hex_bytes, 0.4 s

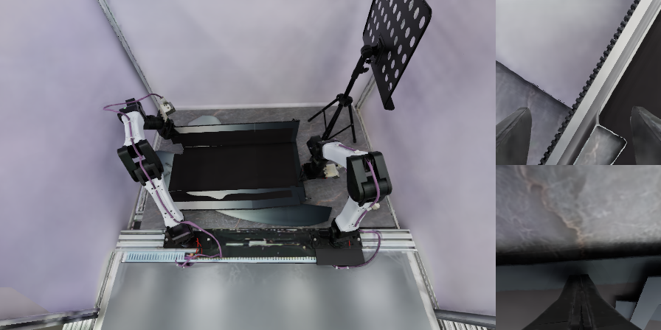R 224 923 442, -7 100 -7, 3 -7 -100, 0. L -371 798 657, 67 59 45, 54 2 -84, 54. Camera 944, -3 87 50, 100 3 0

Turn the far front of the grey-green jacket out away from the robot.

800807801800800800FFF8008058047FA7EB7F860D
